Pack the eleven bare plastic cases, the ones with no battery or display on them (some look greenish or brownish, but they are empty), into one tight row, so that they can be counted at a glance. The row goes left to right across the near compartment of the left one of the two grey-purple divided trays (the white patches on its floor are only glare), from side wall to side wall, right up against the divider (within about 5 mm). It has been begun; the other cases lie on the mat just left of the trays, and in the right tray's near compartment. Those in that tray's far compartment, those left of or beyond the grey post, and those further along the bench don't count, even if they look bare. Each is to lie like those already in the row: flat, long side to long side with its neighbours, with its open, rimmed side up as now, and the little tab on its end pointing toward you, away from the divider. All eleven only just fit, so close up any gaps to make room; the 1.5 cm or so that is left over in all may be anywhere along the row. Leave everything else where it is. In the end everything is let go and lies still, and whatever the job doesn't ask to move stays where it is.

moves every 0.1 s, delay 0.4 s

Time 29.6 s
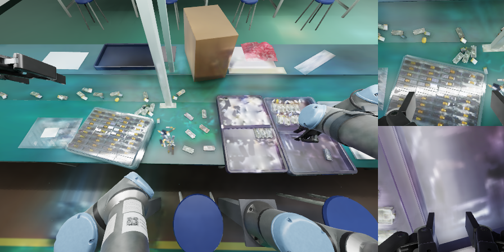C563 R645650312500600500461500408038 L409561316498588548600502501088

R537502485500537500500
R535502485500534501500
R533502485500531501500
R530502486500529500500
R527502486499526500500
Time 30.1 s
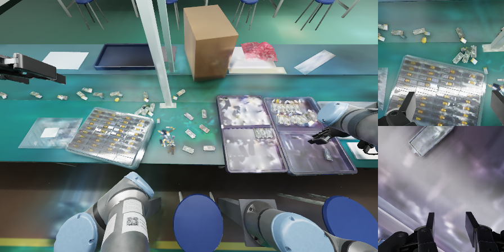C563 R664651306500600500414500448038 L409561316498588548600502501088

R524502487500523500500
R520501489500519500500
R515501491500515500500
R511501494500511500500
R507501496500507500500
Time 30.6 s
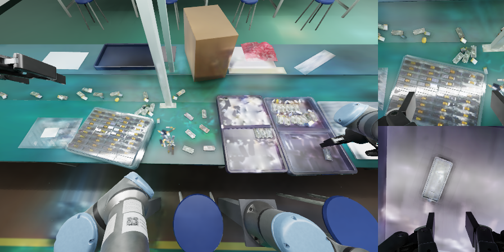C563 R676651300500600500401500487038 L409561316498588548600502501088

R503501498500503500500
hold
hold
hold
hold
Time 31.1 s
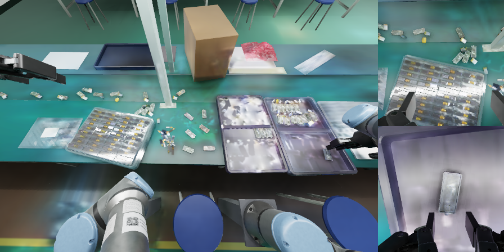C563 R681652297500600500400500507038 L409561316498588548600502501088

R501505500500504500500
R501509500500508500500
R501512500500512500500
R500512499500512500500
R500512499500507500500
R500512500
R500508500
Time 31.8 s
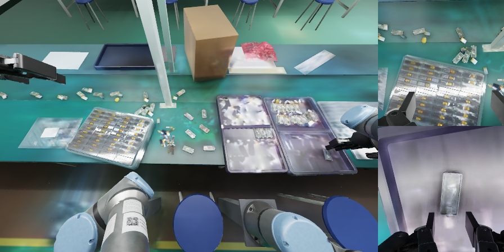C563 R682654297500600500401500515038 L409561316498588548600502501088

R500506500
R500504499
R500504499500500500469
R499502499500500500469
R499501500500500500470
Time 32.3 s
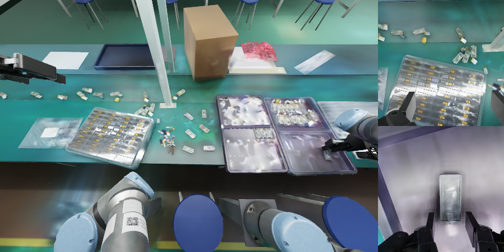C563 R682658297500600500402500521038 L409561316498588548600502501088

R499500500500500500485
R499495500500500500486
R499491500500500500486
R500486500
R501485501
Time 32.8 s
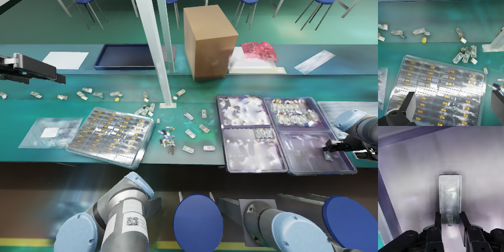C563 R682659297500600500402500521022 L409561316498588548600502501088

R501485501500492500490
R500485501500484500490
R500490501500486500490
R500495501501495500490
hold
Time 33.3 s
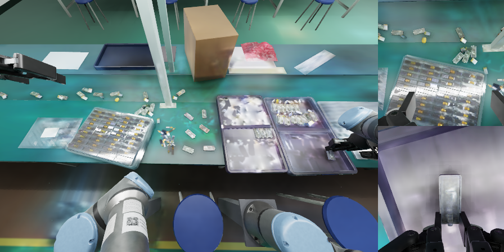C563 R682655297500600500402500520022 L409561316498588548600502501088

hold
hold
hold
R499499500500499500490
R497499502500496500490
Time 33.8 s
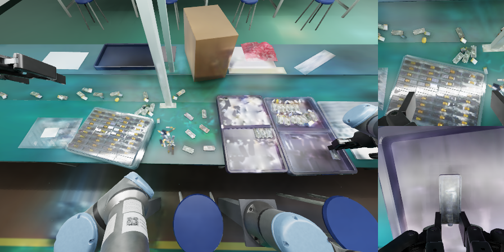C563 R682652297500600500400500507022 L409561316498588548600502501088

R493499505500492500490
R488499508500488500490
R484499510500485500490
R480498512500481500490
R476498514500478500490
R473498515500475500490
R470499516500472500490
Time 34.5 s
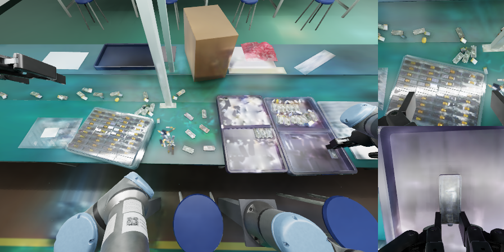C563 R678651299500600500400500494022 L409561316498588548600502501088

R467498516500469500490
R464498516500467500490
R462498515500465500490
R460499514500463500490
R459498514500461500490
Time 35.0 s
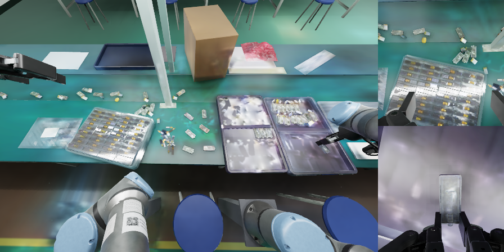C563 R666651306500600500410499455022 L409561316498588548600502501088

R458498512500460500490
R457499511500459500490
R456499508500459500490
R456499507500458500490
R457499505501458500490
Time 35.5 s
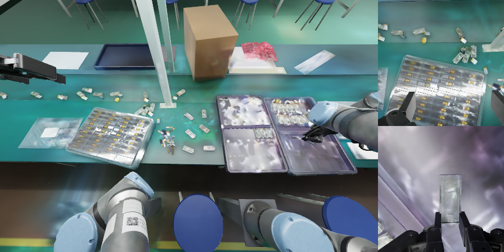C563 R648650312500600499450499413022 L409561316498588548600502501088

R457500504500458500490
R458500502500458500490
R459501500500459500490
R461501498500459500490
R463501498500461500490
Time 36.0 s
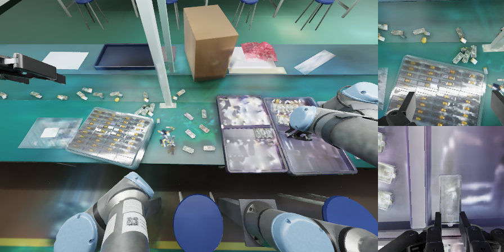C563 R628650315500600500514500401022 L409561316498588548600502501088

R465501497500462500490
R467502495500464500490
R469501495500465500490
R471501494500467500490
R474501494500469500490
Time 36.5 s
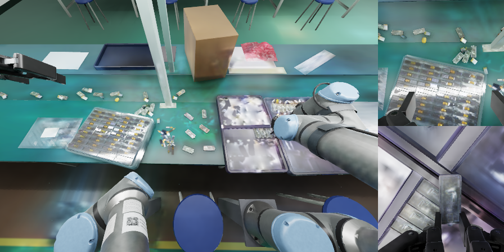C563 R610650314500600499571499429022 L409561316498588548600502501088

R477502493500472500490
R480502495500475500490
R483502495500479500490
R485501496500482500490
R488500496501486500490
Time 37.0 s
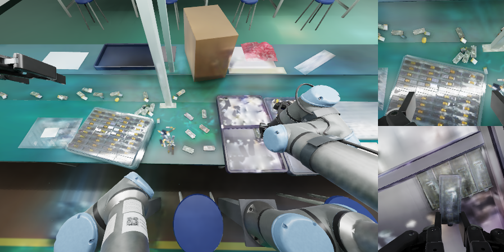C563 R599651312500600499595500469022 L409561316498588548600502501088

R491500497501489500490
R495500498500494500490
hold
hold
hold
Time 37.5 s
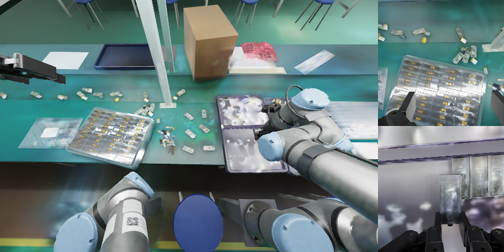C563 R591651309500600500600500500022 L409561316498588548600502501088

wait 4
R500505500
R500509500
R500513500
R500512500
R500512499
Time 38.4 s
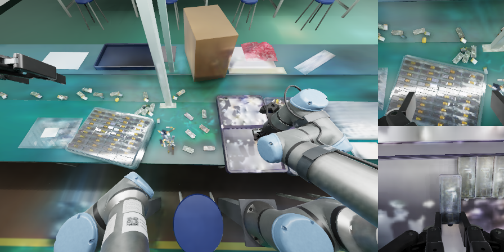C563 R591652309500600500600500502022 L409561316498588548600502501088

R500512499
R501509499
R503505500
R503502500500500500514
R502502500500500500508
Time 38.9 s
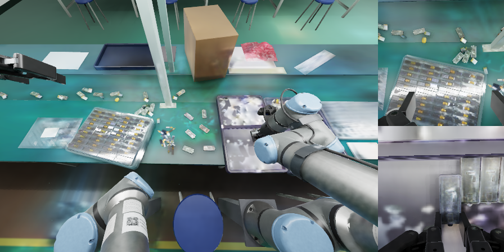C563 R591657309500600500600500502022 L409561316498588548600502501088

R500502496500500500508
R500503492
R500502488
R501500489
R501499493501500500481
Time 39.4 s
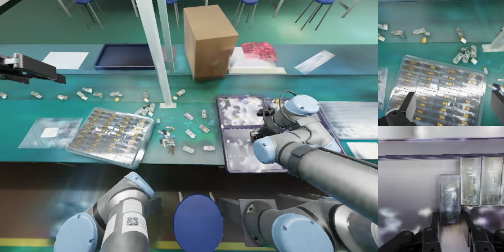C563 R591659309500600499600500502031 L409561316498588548600502501088

R500500496500500500481
R500500504500500500482
R500500509
R500500513
R500500512
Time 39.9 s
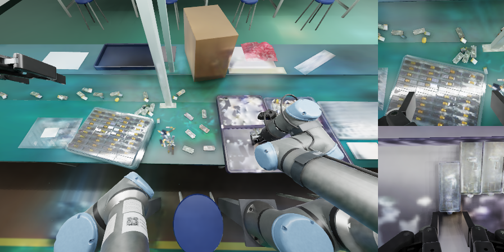C563 R591659306500600500600500503022 L409561316498588548600502501088

R500500509
R500500507
R500500505
R501500504
R501500502
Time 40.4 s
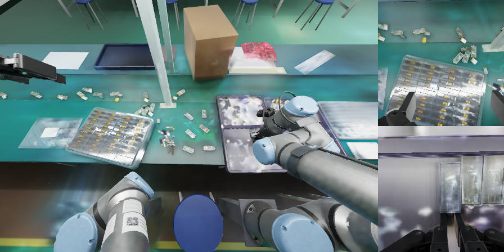C563 R591659310500600499600500503011 L409561316498588548600502501088

R501496499
R500491497
R500486497
R500485498
R500485500501500500527
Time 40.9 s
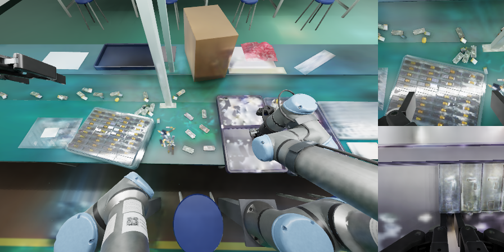C563 R591659311500600499600500503011 L409561316498588548600502501088

R500485500501500500527
R500490500500500500527
R500495500500501500514
hold
hold
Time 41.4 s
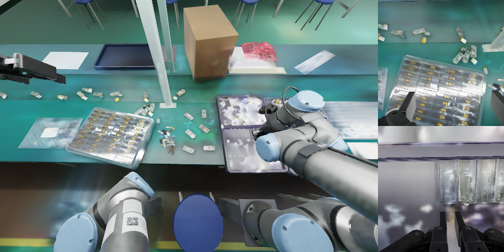C563 R591653310500600500600500503018 L409561316498588548600502501088

hold
hold
R496500500500497500500
R485500502500489500500
R470500503500476500500
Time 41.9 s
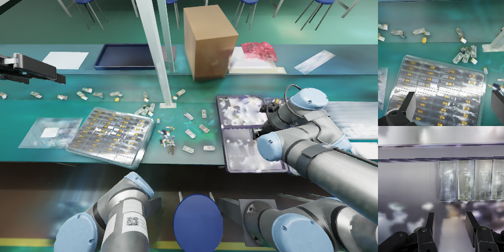C563 R591652310500600500600500503039 L409561316498588548600502501088

R454500503500465500500
R442500500500456500500
R434500496500450500500
R430500491500446500500
R429500486500445500500
R432500481500447500500
R439500478500452500500
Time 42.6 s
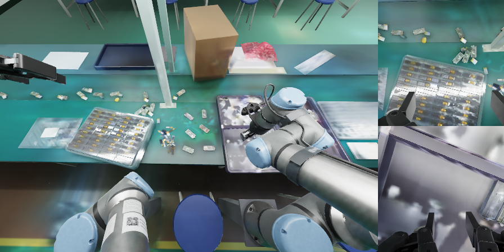C563 R573652311500600500588500548039 L409561316498588548600502501088

R449500479500459500500
R461501482500468500500
R476501488500479500500
R490500494500491500500
R498500498
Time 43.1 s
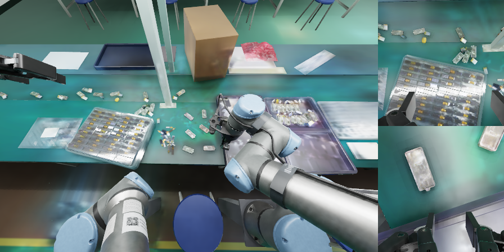C563 R541651303500600500519500598039 L409561316498588548600502501088

hold
hold
hold
R500505500
R500510500
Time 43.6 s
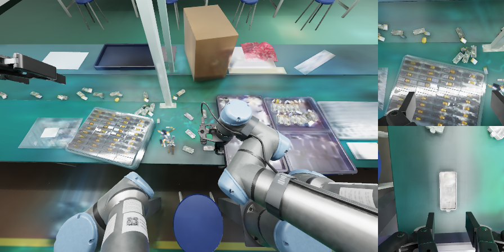C563 R535651300500600500501500600039 L409561316498588548600502501088

R499514500
R499514500
R499513500
R500513500
R500513500
R500514500
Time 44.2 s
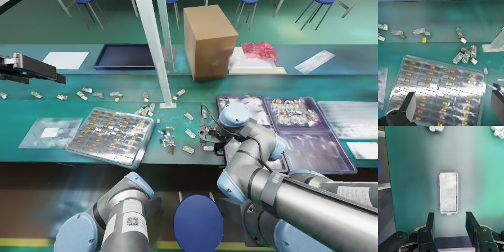C563 R535655300500600500501500600039 L409561316498588548600502501088

R500511500
R501507500
R500503500500500500469
R500502500500500500469
R500501500499500500470
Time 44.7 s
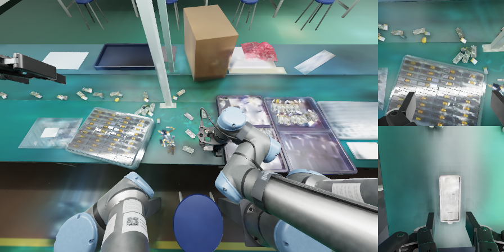C563 R534661300500600500501500600039 L409561316498588548600502501088

R500500500499500500485
R501495500499500500486
R500490501500500500486
R500485501
R499485501
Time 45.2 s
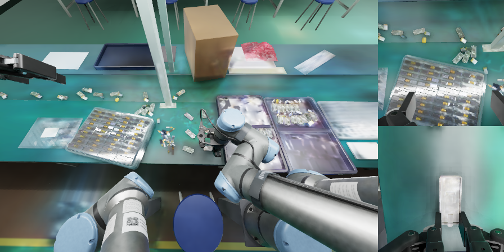C563 R534662300500600500501500600022 L409561316498588548600502501088

R500485501
R499485501
R500485501
R500485501
R500490501
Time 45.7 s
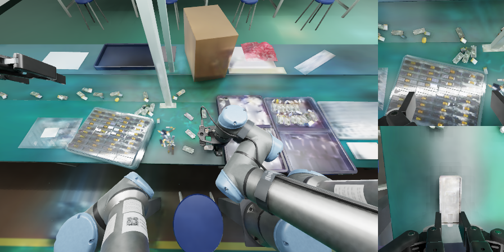C563 R535657300500600500501500600022 L409561316498588548600502501088

R499495501
hold
hold
R502499502500502500490
R509499505500508500490
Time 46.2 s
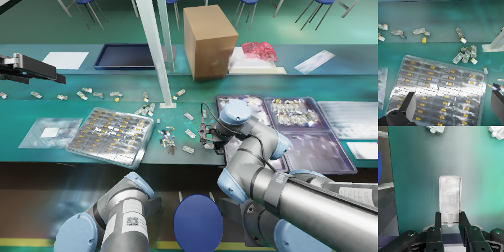C563 R535652300500600500501500600022 L409561316498588548600502501088

R519499509500518500490
R530500513500527500490
R539500515500535500490
R546500516500540499490
R550500515500545500490
R554500513500547500490
R555500510500548500490
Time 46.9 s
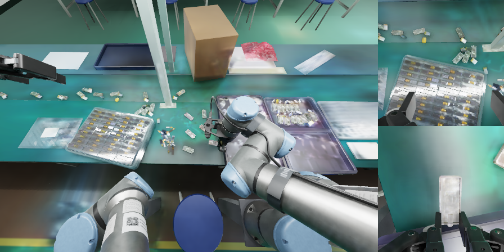C563 R544652304500600500531500595022 L409561316498588548600502501088

R555499506500546500490
R552500503500543500490
R547500501500539500490
R538500499500533500490
R530500498500526500490
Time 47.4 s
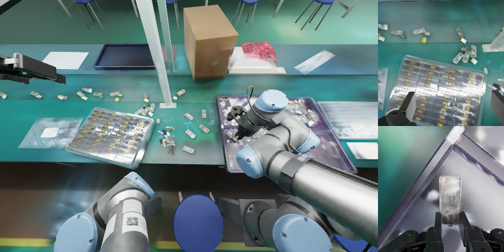C563 R568652309500600500587500550022 L409561316498588548600502501088

R519500498500516500490
R509500499500507500490
hold
hold
hold
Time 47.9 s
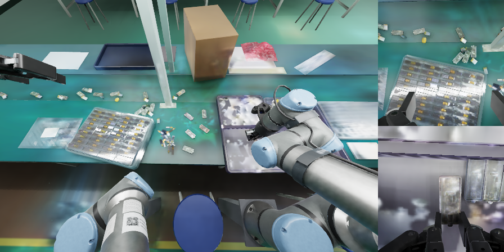C563 R583652309500600500600500506022 L409561316498588548600502501088

hold
R500504500
R500509500
R500512500
R500512500
R500512500
R500512500
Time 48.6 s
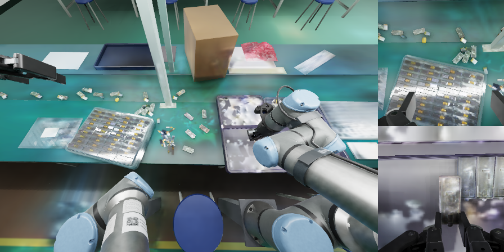C563 R585653309500600500600500503022 L409561316498588548600502501088

R502509500
R503505500
R503502500500500500514
R501501500500500500508
R500502496500500500508
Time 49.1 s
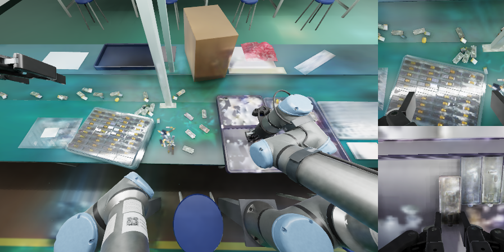C563 R585658309500600500600500502022 L409561316498588548600502501088

R500504491
R500503488
R500501489
R500499493500500500481
R500500496500500500481
